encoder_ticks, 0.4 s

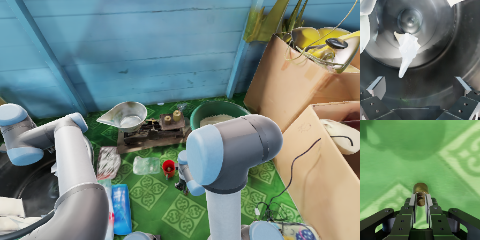R joints -163 -63 140 -157 -89 5, 274 9 49, -18 -4 -98, 20 -98 0, 11. L joints -147 -88 100 -119 -79 -141, 376 678 362, 15 31 -94, 5 94 33, 85. Camera -43 71 1008, 66 -4 -75, -4 -100 1
198,1335,3645,261,1037,2108,11,374,1042,3183,694,1146,446,85

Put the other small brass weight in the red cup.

201,1321,3644,280,1034,2112,0,374,1042,3183,694,1146,446,85
